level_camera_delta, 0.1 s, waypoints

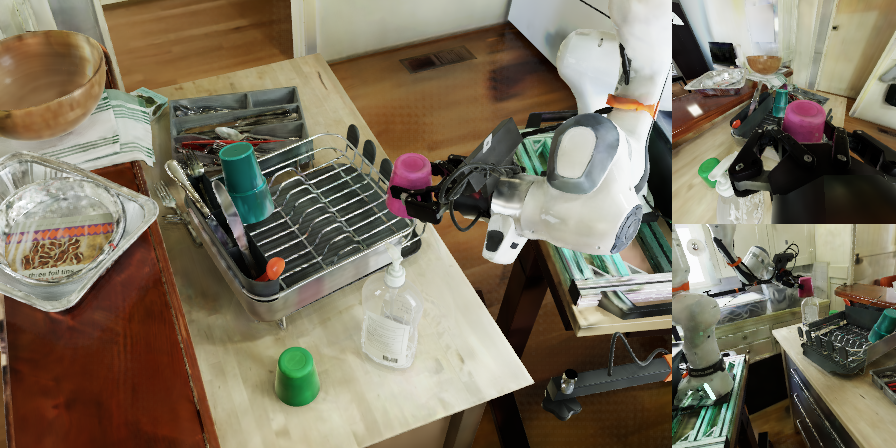R 113 742 771, -75 30 59, 61 -1 79, 66. Camera 1035, 0 74 67, 100 0 0

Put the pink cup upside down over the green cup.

R447471491499496500461
